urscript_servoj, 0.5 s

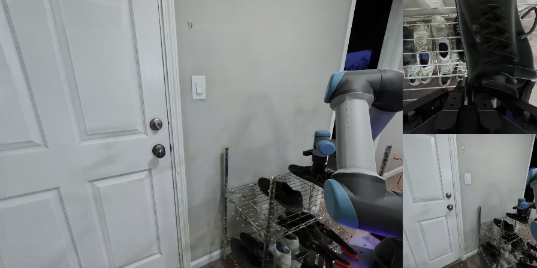R joints -242 -47 99 -144 -92 -46, 412 -504 -37, -2 -5 -100, -27 -96 5, 8. Camera 45 625 524, 80 -54 -26, -57 -82 -3
servoj([-4.2215, -0.8224, 1.7317, -2.5141, -1.6112, -0.8036])
rq_move(232)

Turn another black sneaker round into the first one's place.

servoj([-4.2201, -0.8480, 1.7357, -2.4965, -1.6112, -0.8023])
rq_move(254)
